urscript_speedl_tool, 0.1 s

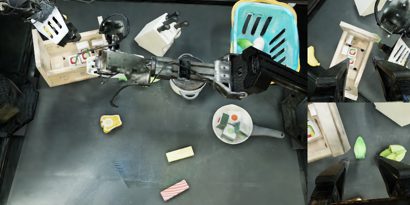R -86 760 409, 3 90 43, 100 -4 0, 50. L -200 625 447, 39 87 30, 63 -1 -78, 45. Camera 826, 1 93 37, 100 -2 0

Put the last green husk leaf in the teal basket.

speedl(in_tool([-0.001, 0.000, -0.006, 0.00, 0.00, 0.00]), a=5) # right
rq_move(43) # right
speedl(in_tool([0.000, 0.000, 0.000, 0.00, 0.00, 0.00]), a=5) # left
rq_move(65) # left
